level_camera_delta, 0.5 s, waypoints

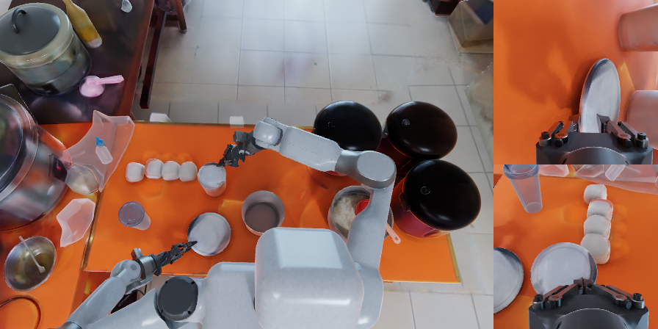R -116 1126 490, -61 79 -6, -10 0 100, 0. L -217 1263 203, 66 59 47, 48 -81 35, 29. Camera 1290, 0 92 40, 100 0 0

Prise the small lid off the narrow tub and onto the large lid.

R500500500500500500500 L477487483499500501501
